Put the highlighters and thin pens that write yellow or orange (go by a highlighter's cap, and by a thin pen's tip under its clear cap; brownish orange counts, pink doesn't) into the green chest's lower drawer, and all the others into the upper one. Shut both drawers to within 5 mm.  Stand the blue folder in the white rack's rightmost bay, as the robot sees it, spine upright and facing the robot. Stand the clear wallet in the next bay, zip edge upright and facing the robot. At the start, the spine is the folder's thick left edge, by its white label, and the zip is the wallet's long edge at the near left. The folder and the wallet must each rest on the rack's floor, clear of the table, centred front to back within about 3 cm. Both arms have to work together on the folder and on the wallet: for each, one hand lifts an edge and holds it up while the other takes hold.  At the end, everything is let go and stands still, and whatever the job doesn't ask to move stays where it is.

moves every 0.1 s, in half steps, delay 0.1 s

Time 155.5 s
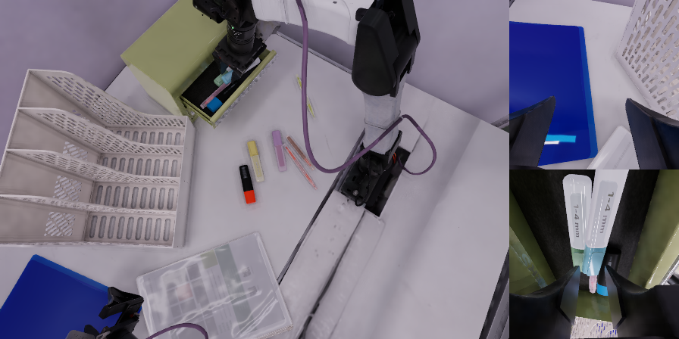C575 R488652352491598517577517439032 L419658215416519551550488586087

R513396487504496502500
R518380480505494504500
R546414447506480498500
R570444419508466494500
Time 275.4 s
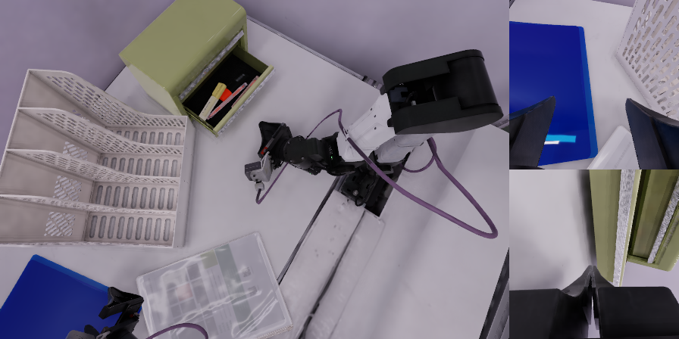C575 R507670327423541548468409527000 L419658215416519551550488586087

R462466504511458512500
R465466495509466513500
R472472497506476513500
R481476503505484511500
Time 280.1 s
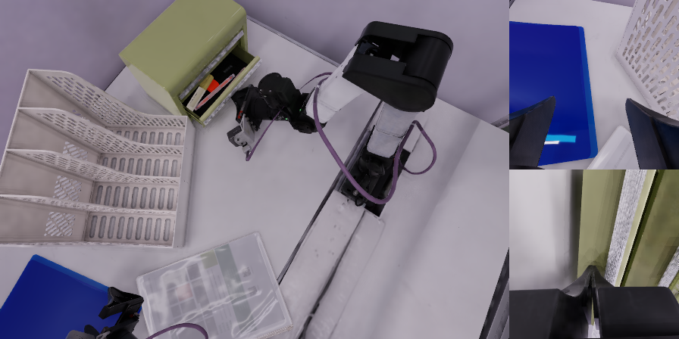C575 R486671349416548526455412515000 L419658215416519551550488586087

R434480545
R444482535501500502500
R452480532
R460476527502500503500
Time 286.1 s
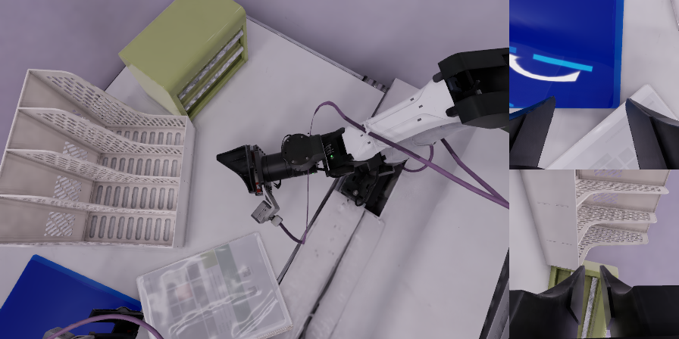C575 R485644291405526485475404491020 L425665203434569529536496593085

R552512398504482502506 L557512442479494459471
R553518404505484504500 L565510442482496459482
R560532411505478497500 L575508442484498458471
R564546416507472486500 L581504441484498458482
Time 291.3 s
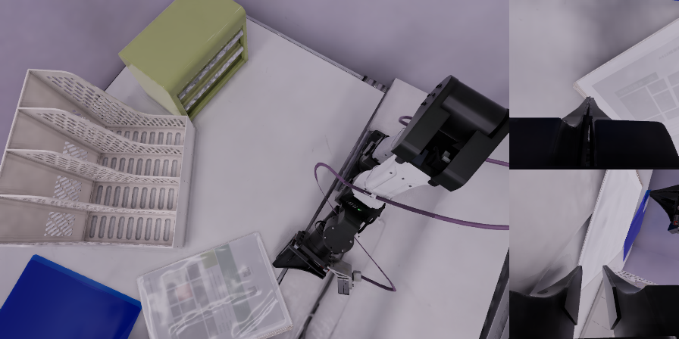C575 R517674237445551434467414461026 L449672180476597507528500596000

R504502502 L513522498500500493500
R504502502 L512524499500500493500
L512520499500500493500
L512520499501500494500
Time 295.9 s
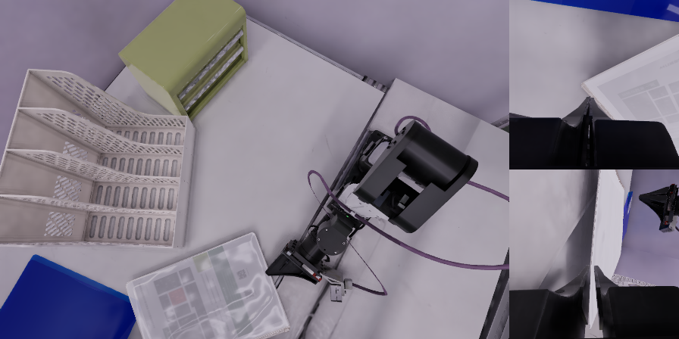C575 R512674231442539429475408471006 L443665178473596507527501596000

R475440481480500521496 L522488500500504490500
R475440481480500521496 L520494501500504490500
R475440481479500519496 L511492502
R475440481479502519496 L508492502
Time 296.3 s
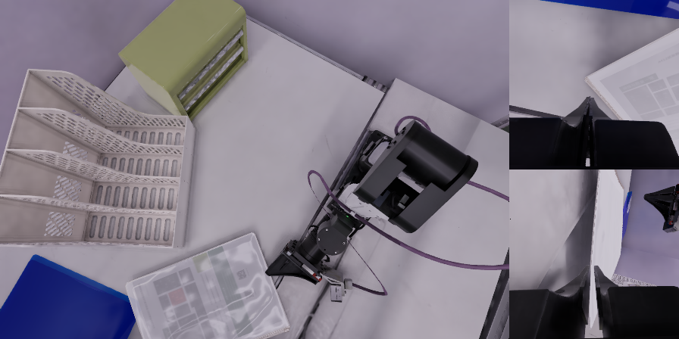C575 R512674231441538429475408471006 L444663177476597507528500596000

R476444482481502518496 L506490501
R476444482481502518496 L504490502
R476446482481502518496 L504490502
R476446482481502518496 L504490502
R478446481481502518496 L504490502
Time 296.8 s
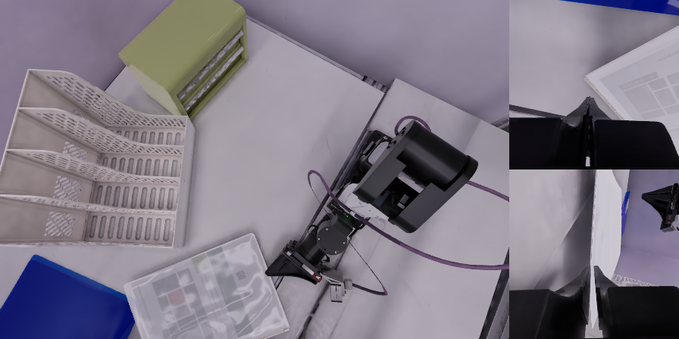C575 R512673231441537428476407472005 L444663177477597507528500596000

R478446481482502517496 L504490502
R477446484482502517496 L504490502
R477448484482502517496 L504490502
R477448484482502517496 L501490502
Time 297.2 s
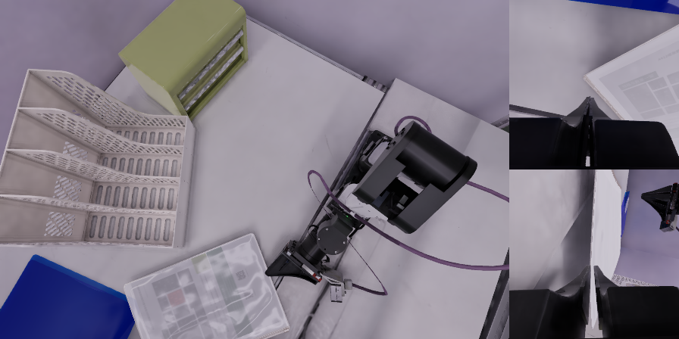C575 R512673231441537428476407472005 L445663177477597507528500596000

R477448484482502517496 L498490501
R479448483482502517496 L497492502
R479448483482502517496 L498496501
R477448484482502517496 L498496501
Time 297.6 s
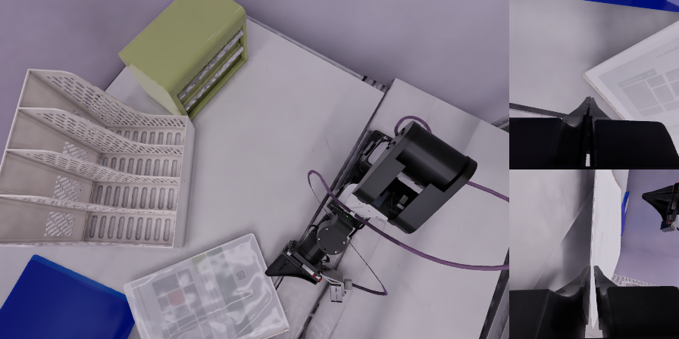C575 R512673231441537428476407472005 L445662177478597507529499596000

R477448484482502517496 L497496502
R477448484482502517496 L497496502
R479448483482502517496 L497496502
R479448483482502517496 L497496502
R477448484482502517496 L497496502
R477448484482502517496 L498496501
R477448484482502517496
R479448483482502517496
R477448484482502517496
R474436486481500515496 L498484504502498506514
R470424491481500515496 L497470507504498509506
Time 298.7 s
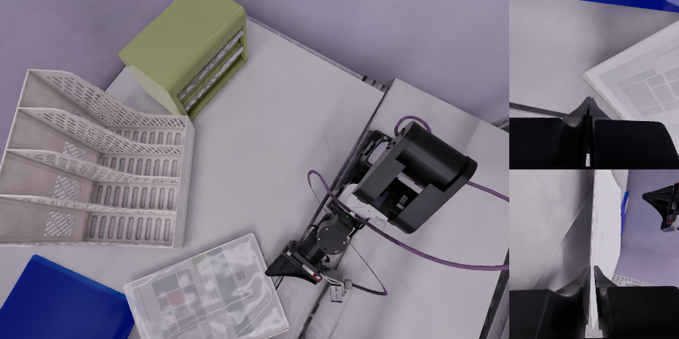C575 R512673231441537428476407472005 L445662177478597507529499596000

R458388502479500512496 L496430512509496520509
R447356511475500510496 L492396517515496529500
R437328518473500506496 L494368523517494537514
R439332520477498501497 L498360526520494537510
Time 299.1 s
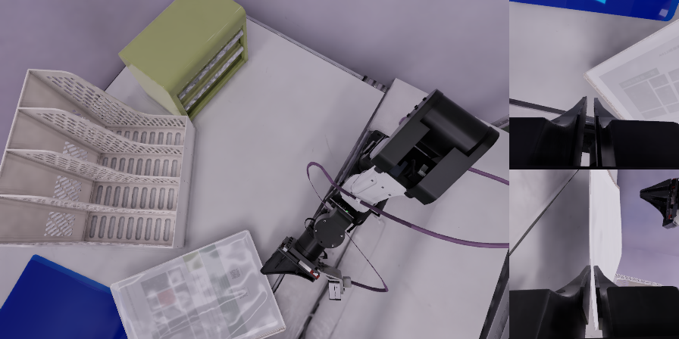C575 R507660233439529426479404479005 L443651178467594511528499596010

R452382515491490487497 L503362527521492534516
R457408512498488479497 L510370529523494530510
R456414499495484472497 L509372530523494530515
R456416491494480466497 L505370533524496532509
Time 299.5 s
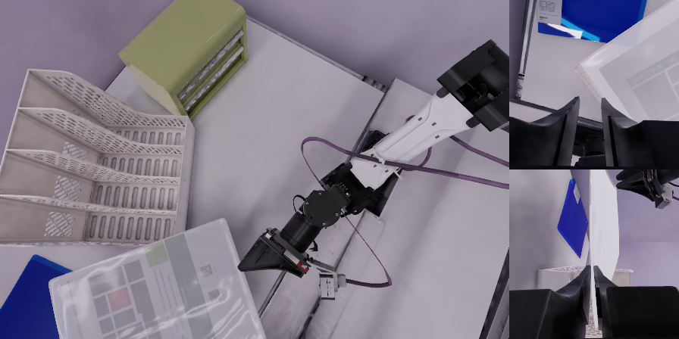C575 R497634237438519423482402490005 L442628181447583518526496596028

R454416478487472456497 L501364533524496535515
R451414470482468449497 L498362533525496536510
R449422457479464444497 L501368533525494536516
R448436448479462440497 L502374532525494536510
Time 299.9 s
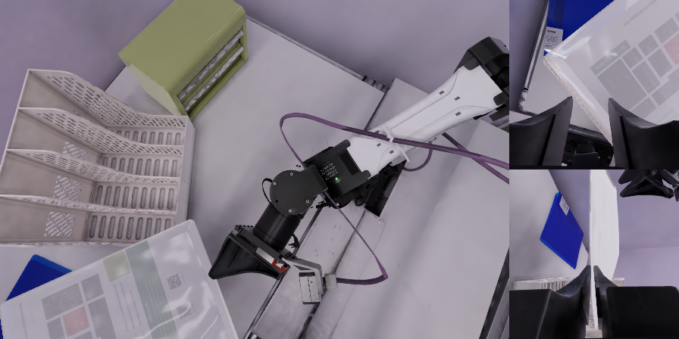C575 R486615235448518416471404497005 L442606185431568525526491596046

R451454453479462437497 L510384532520496537513
R454456464477462438497 L512390528519498538507
R459468489485464438497 L515400526503512537505
R465480509492464438497 L517402525490522536500
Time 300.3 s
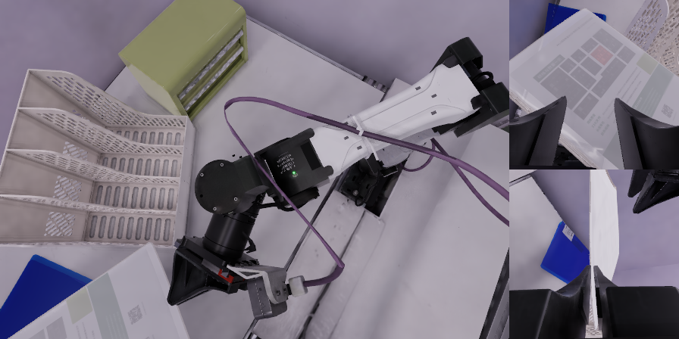C575 R475602228466518408450413501005 L445589191422553534532488594059

R479504529499466441497 L520408525479532536500
R494526541504468445497 L527420525470538537500
R510544537505474451497 L527442525463540535500
R518544527505478461497 L531450525460540534500
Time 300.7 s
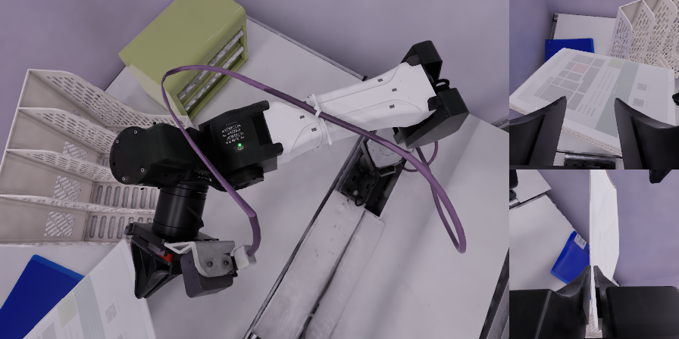C575 R467598233481521404434425497005 L451573196421540546551500586059

R523536516504482471497 L531456520460540534500
R519524514502484477497 L530460516461538536500
R515516512499486484497 L529474507461536536500
R512514511497488485497 L528486503461536536500
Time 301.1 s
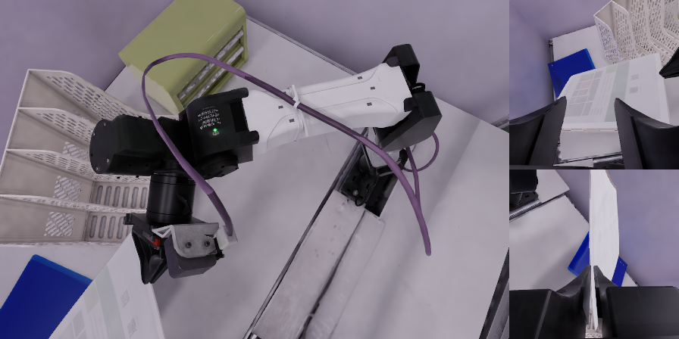C575 R467602236489526404425434491005 L459566201429537560569523568059

R507516514498490487497 L525502495460534537500
R503512515498490487497 L524512486461534539500
R503510512498490487497 L524532474459532540500
R506512513498490487497 L518558466454528539500
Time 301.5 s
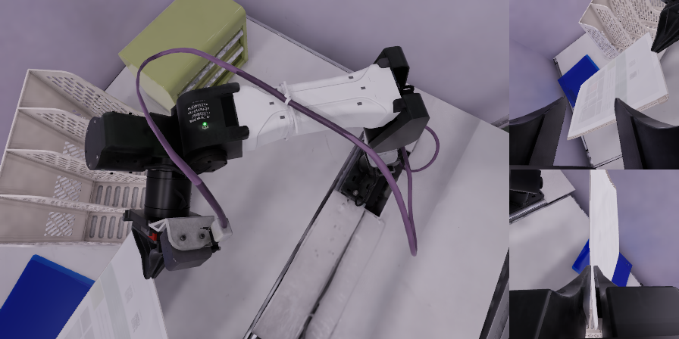C575 R467602238492527404424436489005 L466567201439538569578545544059

R509514513497490485497 L514584457451526538500
R509512513497490485497 L506598448453522537500
R509510510495490486497 L495596446459512535500
R512510507495492489497 L494584448466508532500
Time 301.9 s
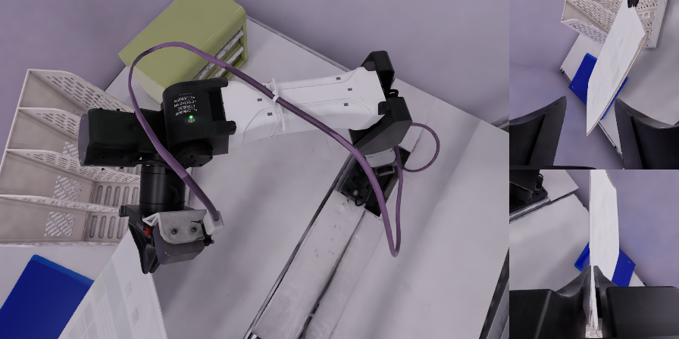C575 R466603239494529404422438486005 L472580195448544573575564514059

R514510503495492489497 L500554471476508526500
R513506501493492490497 L508530504485520520500
R513504501493494490497 L509510530493528514500
R510502500492494491497 L501508531496524512500
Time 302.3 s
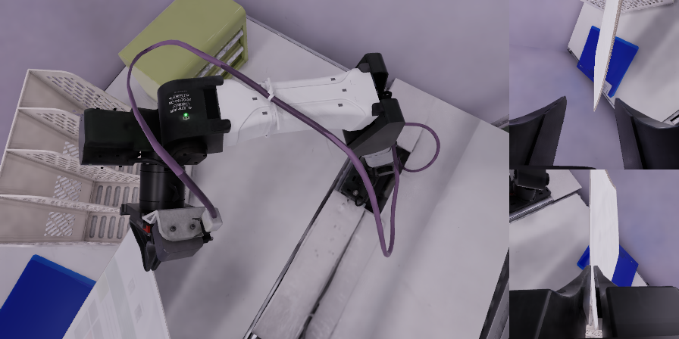C575 R467604240495530405422440485005 L472591185442549564568573506059

R507502500493494493497 L497506521500514510500
R507502500493494493497 L496506515501508509500
R507502500493494493497 L494506509500504507500
R507502500493494493497 L492506510500504507500
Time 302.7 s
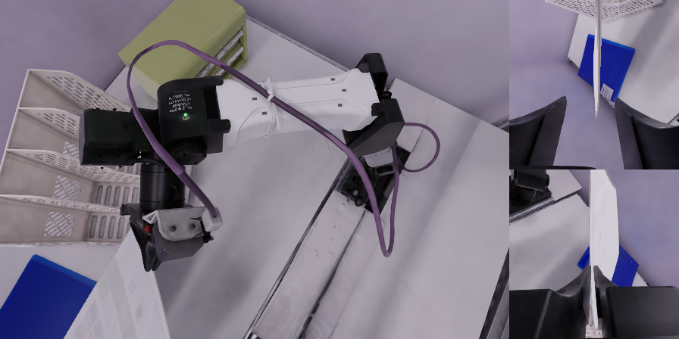C575 R467604240495529405421440485005 L473593186446550568567575497059

R507502500493494493497 L494508509500504507500
R506502501493496493497 L494512509500504507500
R506502501497496495497 L493512504498502508500
R504500499 L493510504497502507500
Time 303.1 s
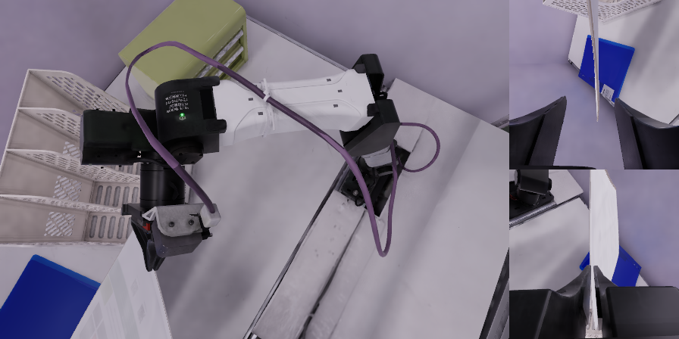C575 R467604240498527404420441485005 L474594186447550568565576495059

L491506508
L492504510
L492504510
L492504510
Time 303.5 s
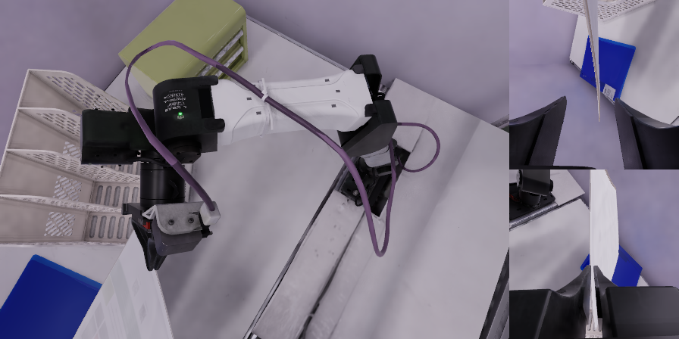C575 R467604240499527404420442485005 L474595185447550568564577493059

L492504510
L492504510
L492504510
L492504510
L492504510
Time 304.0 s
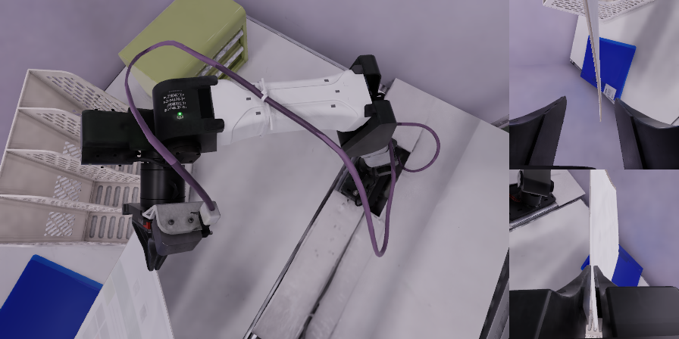C575 R468604240499527404420442485005 L474595185447550568563577493059

L492504510
L492504510
L492504510
L492504510
L492504510
L492504510
L492504510
L492504510
L492504510
L492504510
L492504510
L492504510
L492504510
L492504510
L492504510
L492504510
R501498509497502499497 L490506524
R502498518496502501497 L486506536501498497500
R506498523493500500497 L479510555499498496500
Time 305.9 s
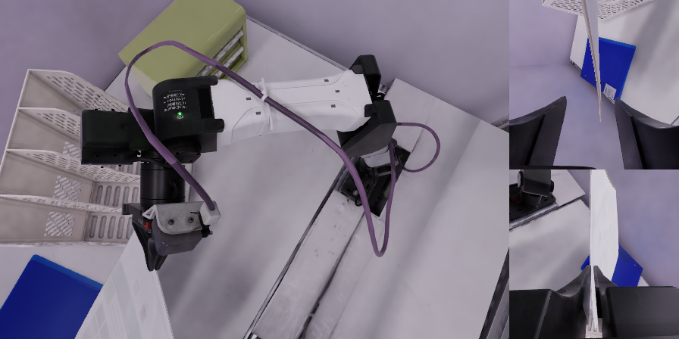C575 R468604240499527404420442485004 L474595185447551568564577492059

R509496530493500500497 L474508576500502493500
R513490530491500501497 L466516581
R519492528492498498497 L462520579
R521496517494498499497 L461520567507498500500
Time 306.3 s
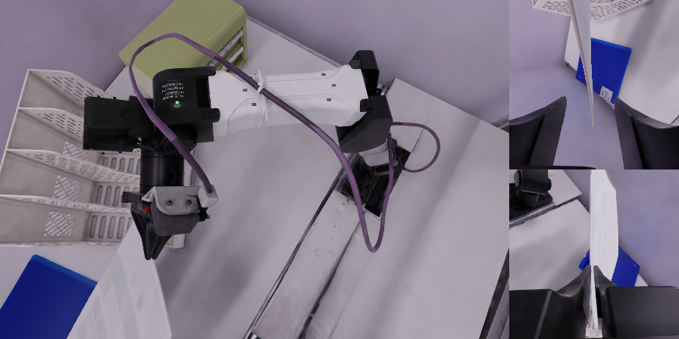C575 R466604244498523403420441488004 L472598192450556566567573488059

R521492510 L457516558509494503500
R519492504 L460512551511496505500
R518492502 L464510553509500506500
R518494502 L474504544508502504500
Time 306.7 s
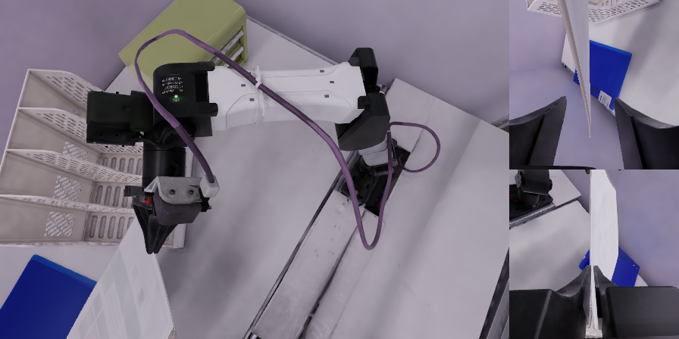C575 R467605246498522402420441488004 L467602198449556565568573490059

R518494502 L479498533508502504500
R517492500 L484496526508500504500
R516492502 L486498522505500504500
R516492502 L487502521504500502460
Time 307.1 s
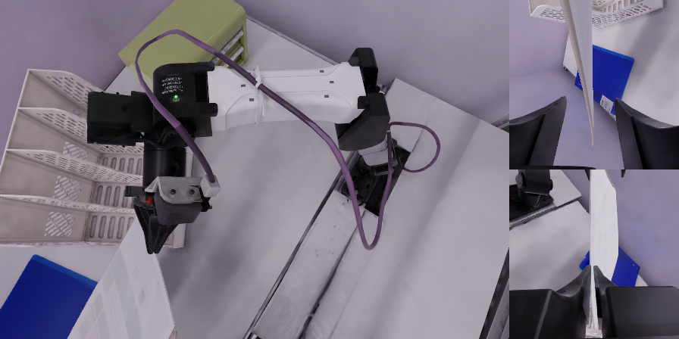C575 R467605246498522402420441488004 L466602200449555566567573491059

R516492502 L488502518504498502460
R516492502 L488502518504498502460
R516492502 L487502516504498502478
R516492502 L488502518504498502484
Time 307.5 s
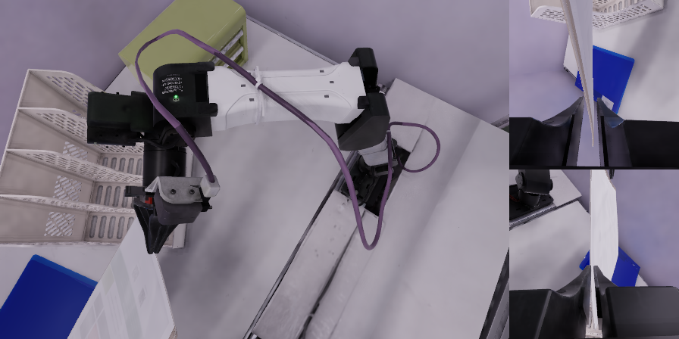C575 R467605246498522402420441488004 L466602200449554567567574491011

R516492502 L487504516
R516492502 L487502516
R514490500 L487502516
R514490500 L487502516
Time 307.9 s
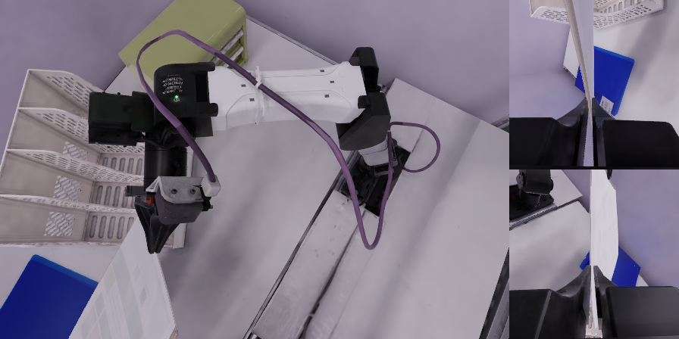C575 R467605246499522402420441488005 L466602200449554567567573491004

R513490501 L487502516
R513490501 L487502516
R513490501 L487502516
R514490500 L487502516
R514490500 L487502516
R513490501 L487502516
R513490501 L487502516
R513490501 L486502515
R514490500 L487502516
R514490500 L487502516
R513490501 L487502516
R510490500 L487502516
R510490500 L487502516
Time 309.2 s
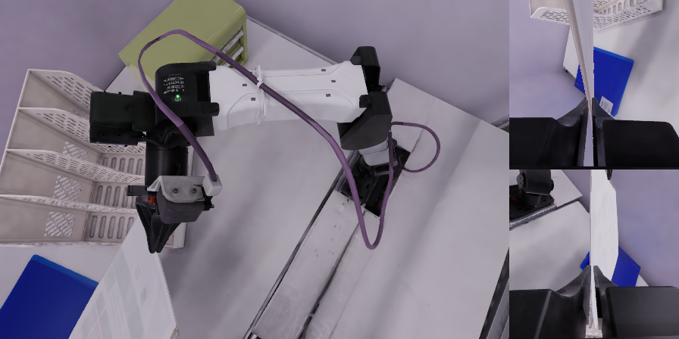C575 R467605246498522402420441488005 L466602201450554567567573491004

R512490499 L486502515
R512490499 L486502515
R512490499 L487502516
R510490500 L486502515
R510490500 L486502515
R510490500 L487502516
R512490499 L486502515
R510490500 L486502515
R510490500 L487502516
R510490500 L486502515
R512490499 L486502515
R512490499 L487502516
R510490500499500498532 L486502515
R510490500499500498532 L486502515
R510492500499500498526 L487502516
R508494502 L486502515
R508496502 L486502515
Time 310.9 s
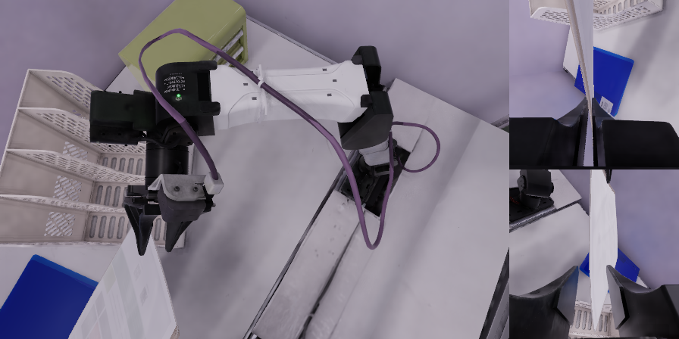C575 R468604246499520402421440488035 L466602201450554567567573491004

R507498503 L487502516
R506498501 L486502515
R505498511503506498500 L486502515
R505494521502512499500 L487502516
R505488550502524499500 L486502515
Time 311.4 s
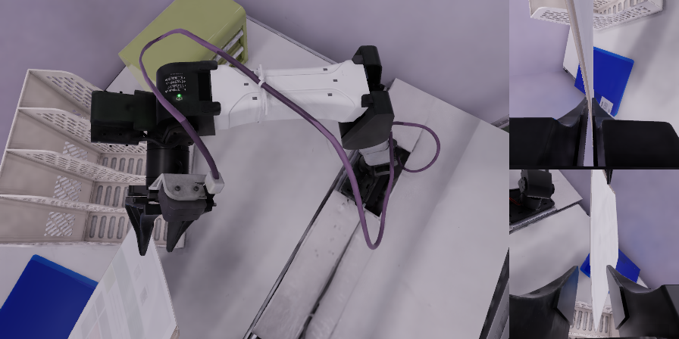C575 R469604246499520402420441489035 L466602201450554567567573491004

R497476574502536503500 L486502515
R493470601506546501500 L488498515507496500497
R488474614509550499500 L490494514511492495497
R491490627513550487500 L495484511523484484497
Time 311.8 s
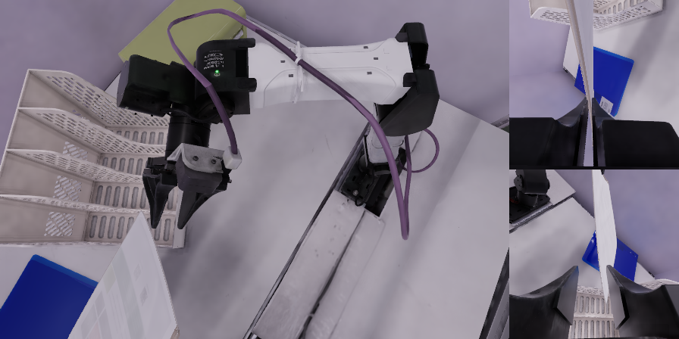C575 R472601257486519403418443501035 L466602201450554567568573491004

R497510635515548476500 L501474509534476475497
R504530642515546466500 L510462508544468465497
R514538645516546460500 L513454505551466461497
R519534642511542466506 L515454504553462457497
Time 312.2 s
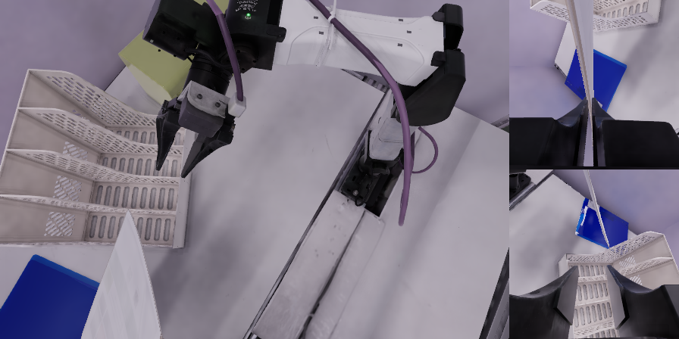C575 R473599278466524409416449518035 L467600200449552568575565507004

R519542639503538469506 L515458504554462454497
R519552639495536472510 L518460509554462454497
R516556639492536474506 L518460512552460453497
R512560636488534475510 L520458523552460453497
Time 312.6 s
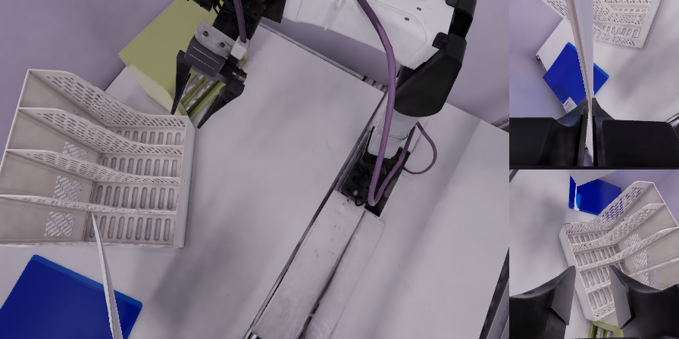C575 R477601300450528418417459537044 L471594200448546572584545531004

R510564633483532475507 L515456526552454453497
R509566631479530476511 L510454532550450459497
R509560631478530479507 L502454535546444469497
R508548623480528482509 L499448549542448486497
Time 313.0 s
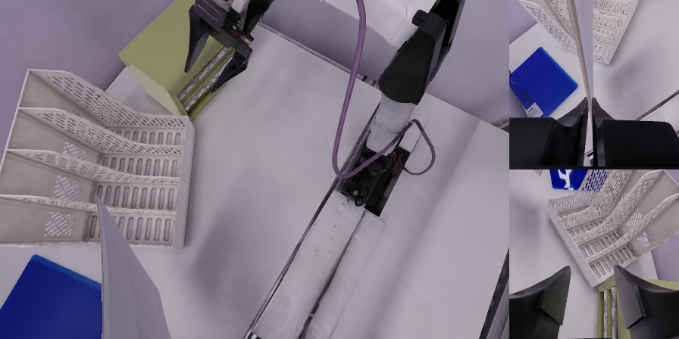C575 R480609322438528427422471555056 L480588205458544579590518538004

R510540614483526485505 L500446560540452502497
R507532596485522486507 L510440583541462514497
R505532586485520486500 L521434599541472518497
R504530570487516487505 L533428617541482518497
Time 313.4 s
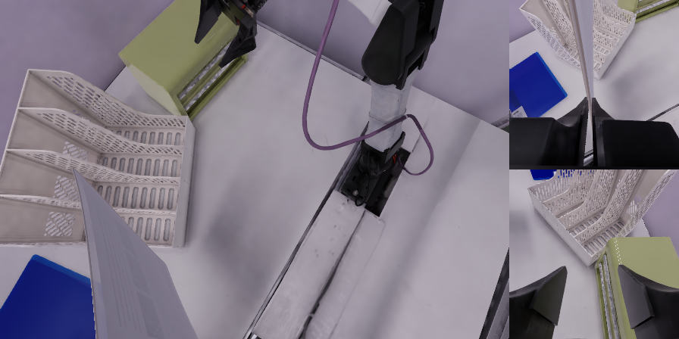C575 R482614340429527435430480568065 L484583216449535579586513550004

R501528559488514489500 L544430630540486519497
R500524543488510489500 L547442635536492521497
R500520532491508490500 L546452636535494523497
R498516518492504491500 L531472628534486515497
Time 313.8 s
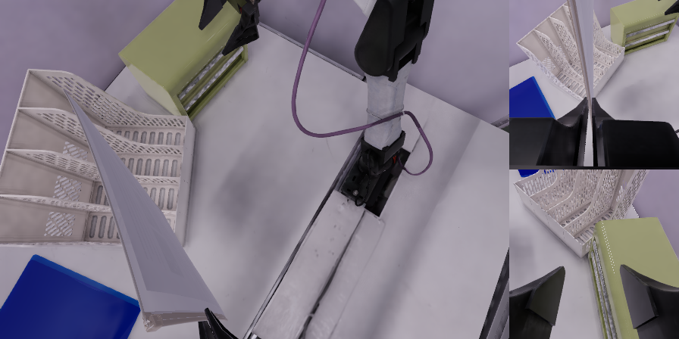C575 R483616349425526439434483573068 L492576234445520581584515553004

R498516511493504493500 L517482621536476507497
R497516509493502493500 L493506611538462496497
R497516509493502493500 L480534603537452490497
R497516509493502493500 L470550581533452488497
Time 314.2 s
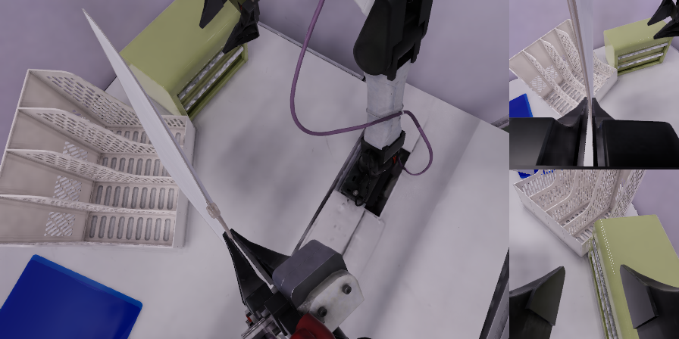C575 R483616349425526439435485574068 L497578254439508579579515560004

R497516509494502494500 L468552563532454486497
R497516509496502493500 L470540542530462487497
R497518509496502493500 L473528528529468485497
R497518509494502492500 L476522518525474488497
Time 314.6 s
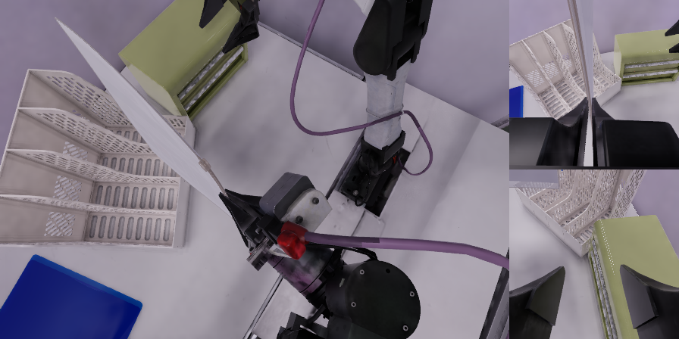C575 R483616349425526439435485574068 L494587266426504567567508574004

R498518508493502493500 L480524513521476488497
R498518508493502493500 L482526512518478490497
R497518509494502492500 L483530511514480493497
R497518509494502492500 L486524507513484494497
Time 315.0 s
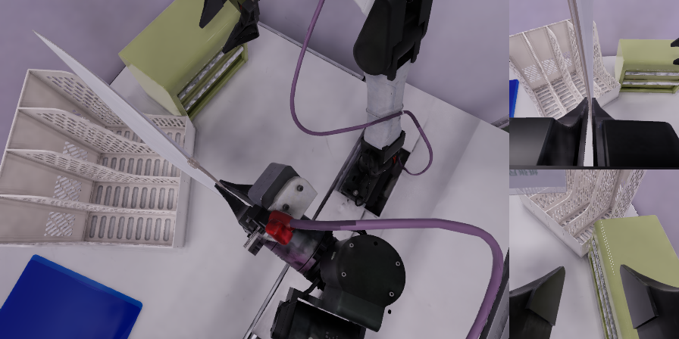C575 R483615349425526439435485574068 L492590269421502561561501579004

R497518509494502492500 L488516501511488495497
R497518509494502492500 L489512495509490496497
R497518509494502492500 L491512494507492496497
R498516508496502493500 L491514494505492497497
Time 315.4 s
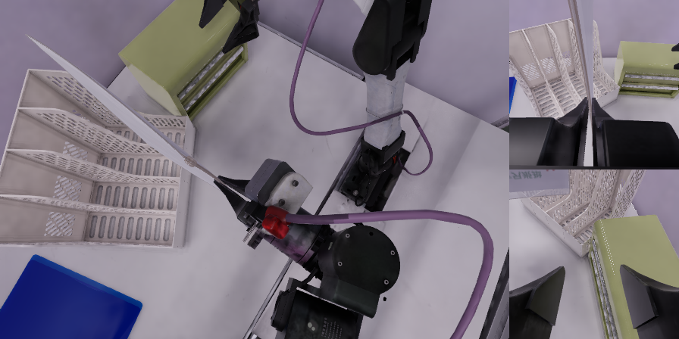C575 R483616349425526439435486574068 L491590271419501559559498581004

R502512506497502495500 L491516494503492498497
R502506503 L491514494502492499497
R502502503 L490516492502492499497
L491516494502492499497
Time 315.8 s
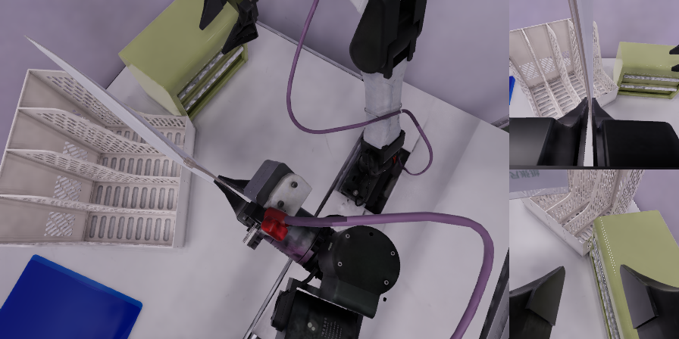C575 R482617350425526439435489575068 L491590271419501559559497581004

L491516494502492499497
L491516494502492499497
L491516494502492499497
L491516494502492499497
L492514496502494499497
L495510496
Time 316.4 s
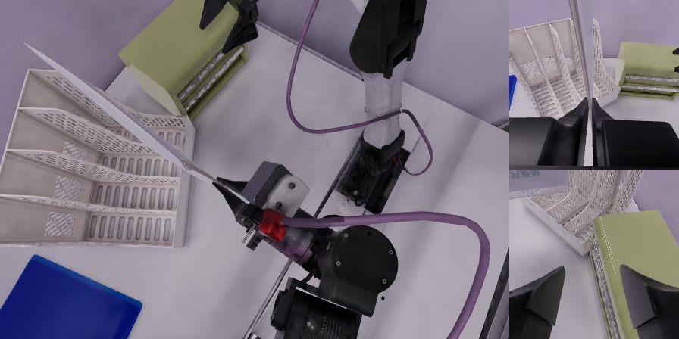C575 R483617350425526439435489575068 L491591270418501557557497582004

L499504498
hold
hold
hold
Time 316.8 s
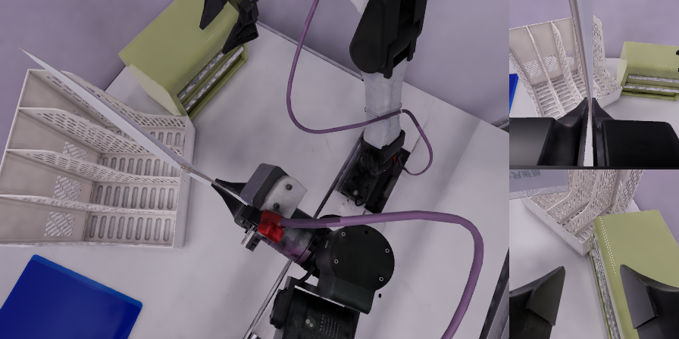C575 R483617350425526439435489575068 L490592270417501556556496583004

hold
L492504503502498499497
L486506507502496499497
L465512516501490497497
L449518525499486498497
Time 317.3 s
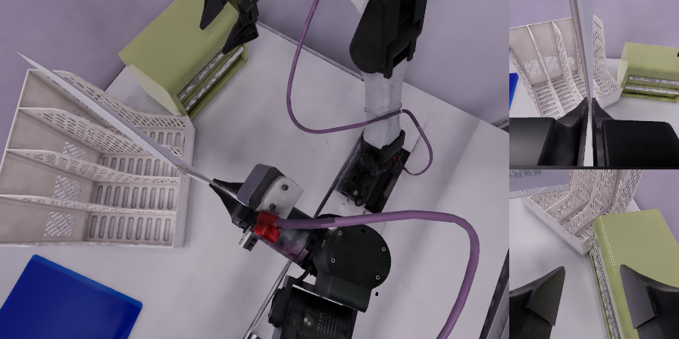C575 R483618350425527439435489575068 L489593270416501555555495584004

L435520532498482497497
L431514537499482498497
L433504543503482498497
L433500548504482499497
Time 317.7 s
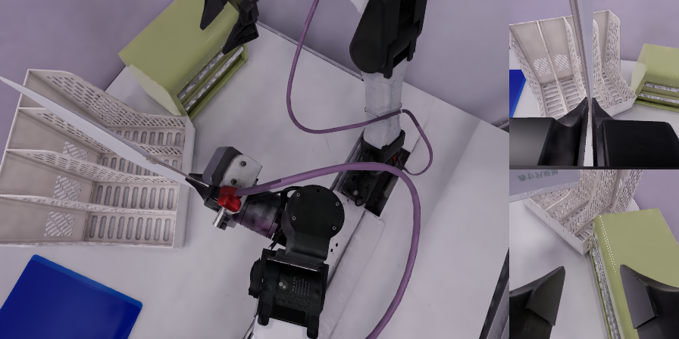C575 R483618350425527439435489575068 L478599274410503544544498590004

L434498552507480500497
L432494553510480500497
L435490546508480502497
L435486539507482503497
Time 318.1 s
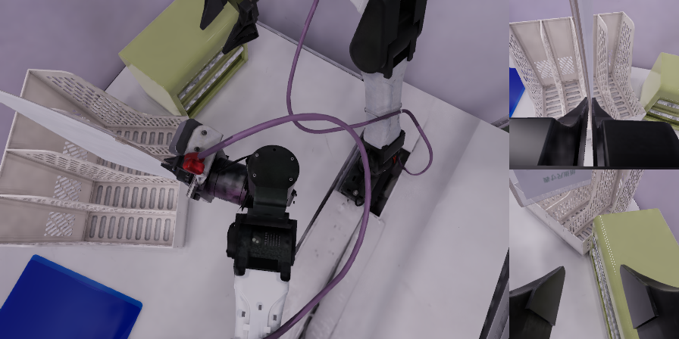C575 R483618350425527439435489575068 L466603281406503533533498595004

L444480528507486503497
L454476521507488503497
L467474515505492504497
L476474514504494502497
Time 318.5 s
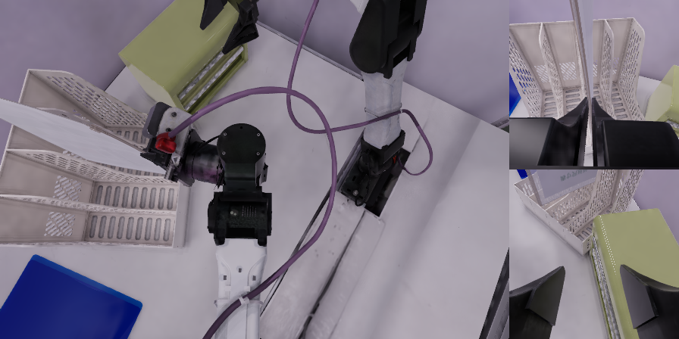C575 R483618350425527439435489575068 L457605286403502525524497597004

L479476512504496502497
L481476511504496502497
L482478510
L483478511501496502497
